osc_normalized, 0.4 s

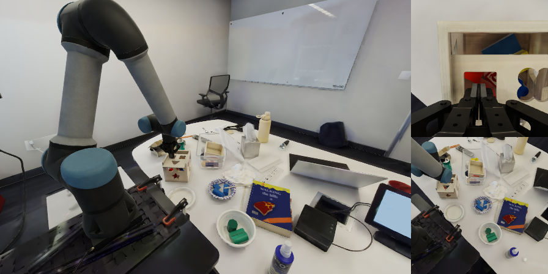R 389 240 146, 1 0 -100, 64 -76 0, 1. Camera -24 -466 663, 63 63 -45, 70 -71 -2

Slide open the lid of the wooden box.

[-0.105, -0.085, 0.000, 0.000, 0.000, 0.000, 0.99]
